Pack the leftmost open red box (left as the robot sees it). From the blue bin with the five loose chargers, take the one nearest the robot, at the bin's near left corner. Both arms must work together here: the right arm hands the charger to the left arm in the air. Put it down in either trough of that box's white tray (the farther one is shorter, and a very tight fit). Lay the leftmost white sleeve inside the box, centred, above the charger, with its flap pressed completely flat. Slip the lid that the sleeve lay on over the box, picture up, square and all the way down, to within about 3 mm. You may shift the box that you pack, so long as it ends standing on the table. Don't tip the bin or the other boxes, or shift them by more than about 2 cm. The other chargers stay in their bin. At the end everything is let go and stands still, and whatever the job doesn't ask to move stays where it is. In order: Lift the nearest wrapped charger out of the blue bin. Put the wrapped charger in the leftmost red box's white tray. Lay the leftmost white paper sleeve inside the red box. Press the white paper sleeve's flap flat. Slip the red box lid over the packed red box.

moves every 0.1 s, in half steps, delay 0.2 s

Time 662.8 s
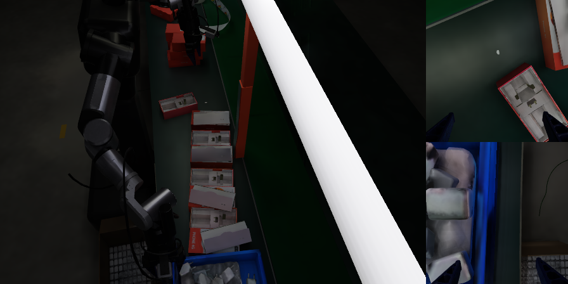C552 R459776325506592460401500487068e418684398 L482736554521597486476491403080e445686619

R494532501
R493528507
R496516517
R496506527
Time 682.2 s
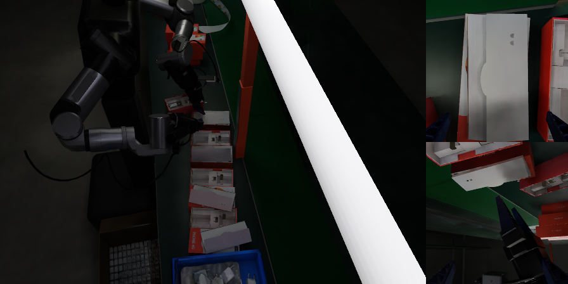C552 R478735465529562573407500537079e394678400 L489763505542591501504500400087e466688568

L496502501
L496502501
L496502501
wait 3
L512520500499502506500
L524538500500502512500
L537550507500498516500
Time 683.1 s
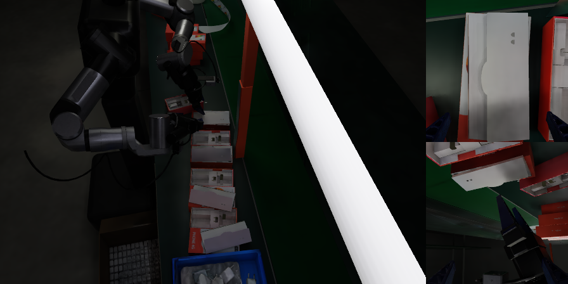C552 R478735465529562573407500537079e394678400 L489765505541591500502500400087e466687568

L539552504498498516500
L531544503500498512500
L519534503499498508500
L508526499
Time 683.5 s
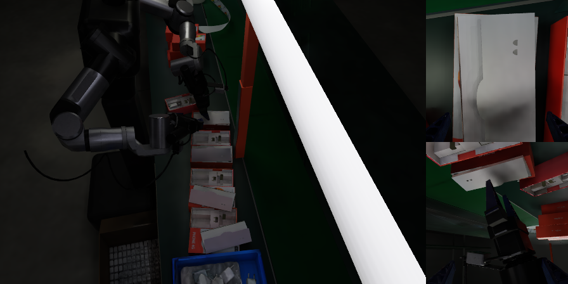C552 R478735465529562573407500537079e394678400 L496775506531595501502500400087e465689567

L506524501
L502522500
L502522502
L502512500500500500494
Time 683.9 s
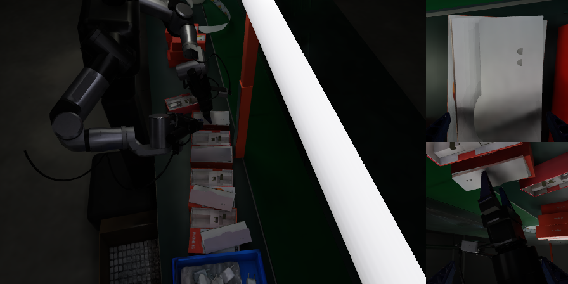C552 R478735465529562573407500537079e394678400 L497780506529596500503499400087e464691566

L502504500500500500494
L502500500500500500488
L502500500500500500488
L502500500500500500492
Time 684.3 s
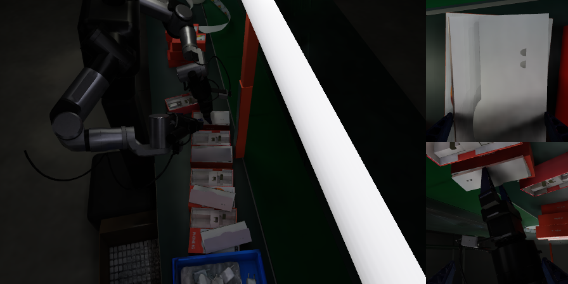C552 R478735465529562573407500537079e394678400 L497781506529596501503500400079e463692565

L500500500500500500494
L500500500500500500494
L500500500500500500504
hold
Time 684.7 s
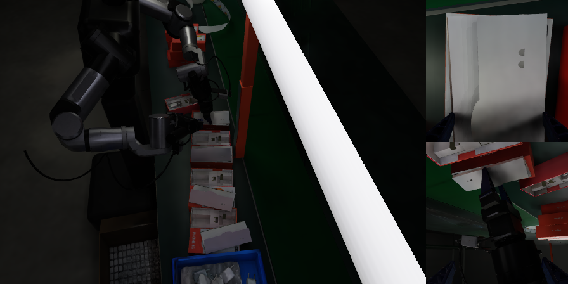C552 R478735465529562573407500537079e394678400 L497781506529596501503500400079e463692565

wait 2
L498480500
L496460503
L470460519498490500500
L443474535496480503500
L412488547495474507500
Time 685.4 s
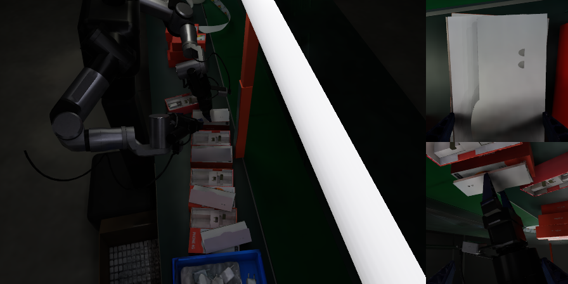C552 R478735465529562573407500537079e394678400 L495776508529596501507499400079e464691569

L401492555495470507500
L408494550495474507500
L421496542497480505500
L446498530498486502500
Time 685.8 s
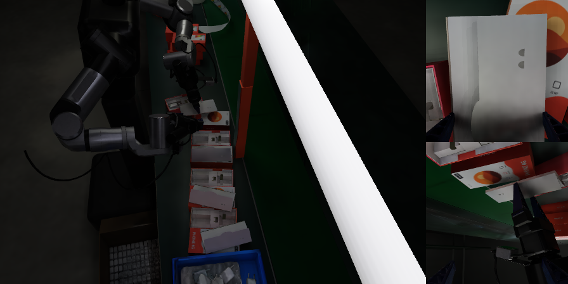C552 R478735465529562573407500537079e394678400 L477774518524597503527497404079e462693579

L463500520498492502500
L485498510
L495500505
hold
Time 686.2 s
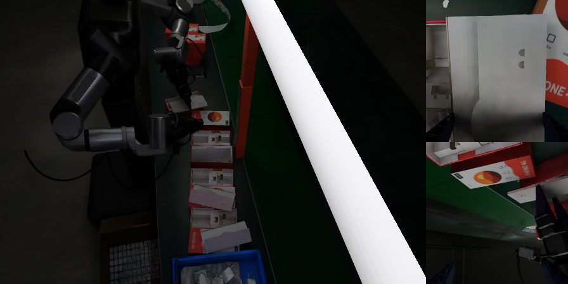C552 R478735465529562573407500537079e394678400 L468774522522597504534496406079e460696585

hold
L491500522494498503500
L482502541491498505500
L478502554487498506500
L475500552483500507500
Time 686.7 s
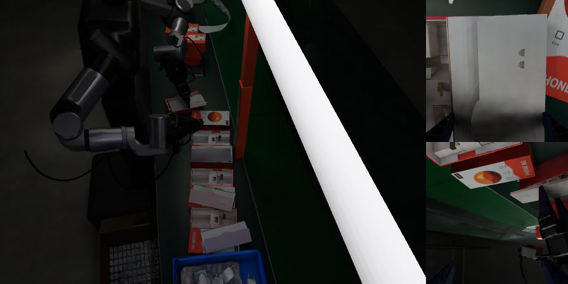C552 R478735465529562573407500537079e394678400 L467774527520598501535494407079e458695591

L482508543489500506500
L488514526492500503500
L494520513
L496524511
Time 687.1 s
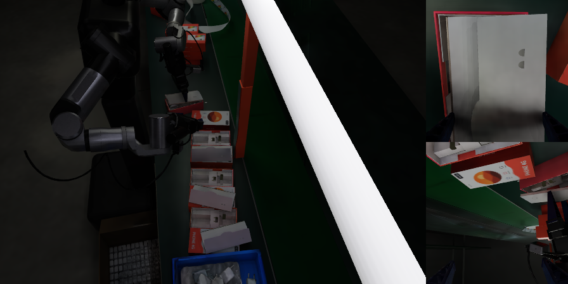C552 R478735465529562573407500537079e394678400 L463775535517598492536487408079e453694604

L499516510
L500506516
L501506510512500502500
L498512502523504505500
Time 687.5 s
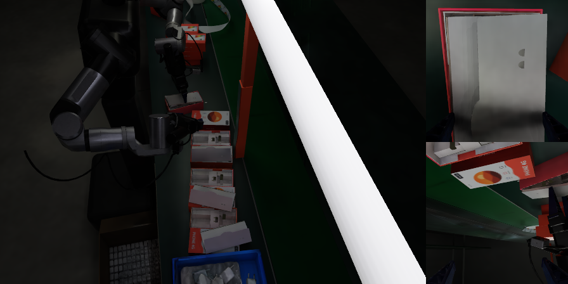C552 R478735465529562573407500537079e394678400 L463778537516598492536487408079e452695605

L501514496518504499500
L508512501513502494500e505518469
L507508503507500495500
L504504501
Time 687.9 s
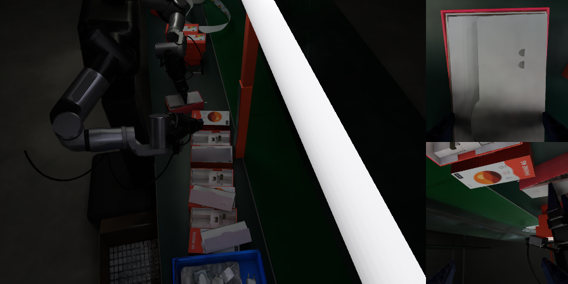C552 R478735465529562573407500537079e394678400 L463781538517598504534498406079e454696599

L507502503500500498514
L509500503500500500513
L507500503500500500509
L504500501
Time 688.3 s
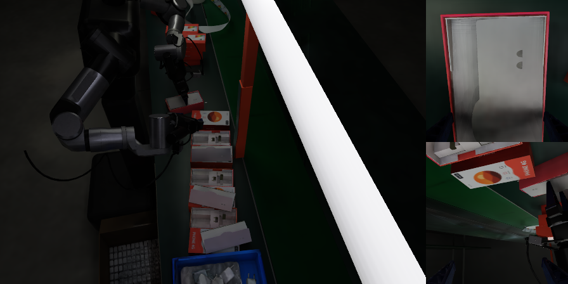C552 R478735465529562573407500537079e394678400 L464781538517598505534499406090e454697598

hold
hold
hold
L500490500
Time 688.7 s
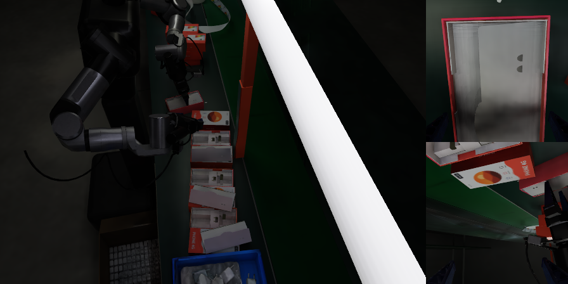C552 R478735465529562573407500537079e394678400 L464781538518598505534499406091e454697598

L500480500
L499478506502498498469
L496482511503498495469
L495490509504500497460
L499498504502502500466
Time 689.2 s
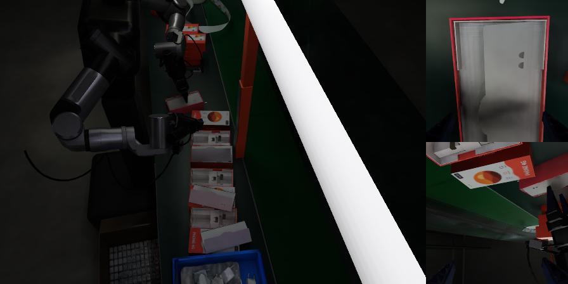C552 R478735465529562573407500537079e394678400 L464778539519598506535499406064e454696599

L500500502500500500478
L500500500500500500492
hold
hold
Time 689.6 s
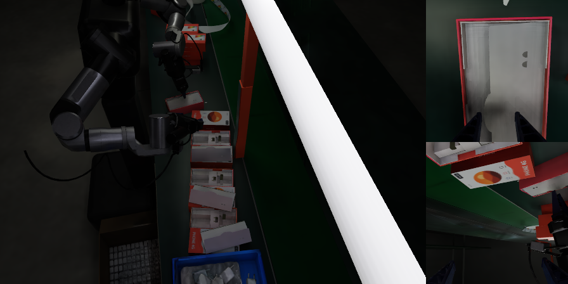C552 R478735465529562573407500537079e394678400 L464778540519598507534500406031e454696599

hold
L500506500500500500470
L500510500500500500470
L500508500500500500483
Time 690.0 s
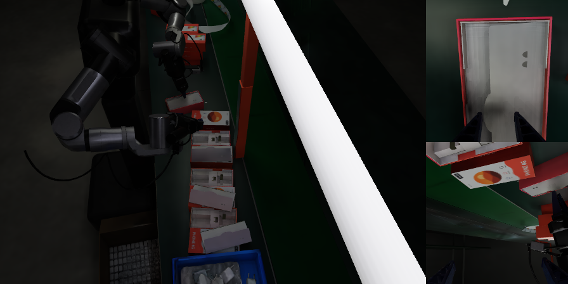C552 R478735465529562573407500537079e394678400 L464778539519598507534500406018e454696599

Le506494497
Le506494497
hold
hold
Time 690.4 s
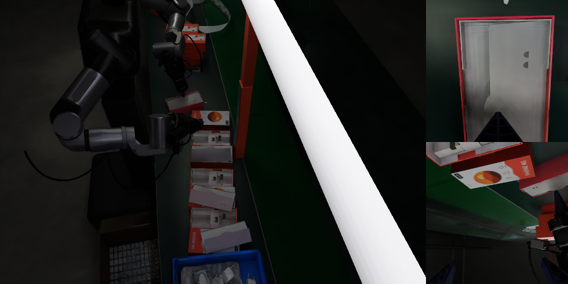C552 R478735465529562573407500537079e394678400 L464779539519598507534500406000e454696599

hold
L500506502
L502514502
L503518504
L500518502
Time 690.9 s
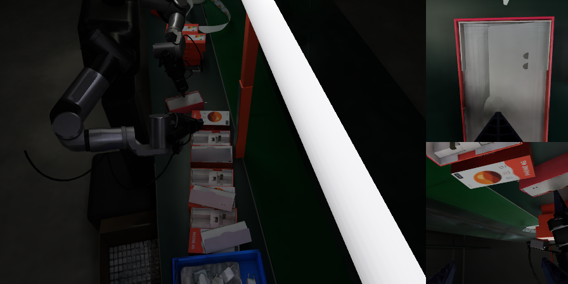C552 R478735465529562573407500537079e394678400 L464780540519598507534500406000e454696599

L498518500
L498514498
L500510500
L500504500
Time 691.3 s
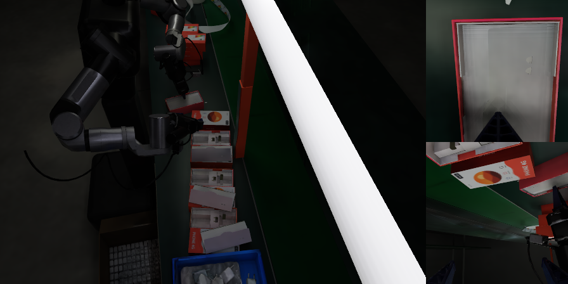C552 R478735465529562573407500537079e394678400 L464783540519598507535500406000e454697599

hold
L500498500
hold
L500500500
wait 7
L504476499500500500514
L508450497500500500508
L527444478499504496520
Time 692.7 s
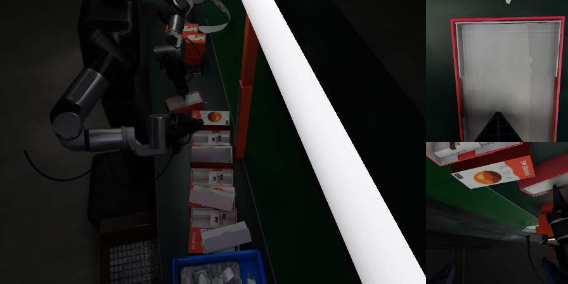C552 R478735465529562573407500537079e394678400 L464782540518598507534500406002e455696598

L539452462501510494514
L550470444503516491530
L559484435502518490522
L560492430502518488532
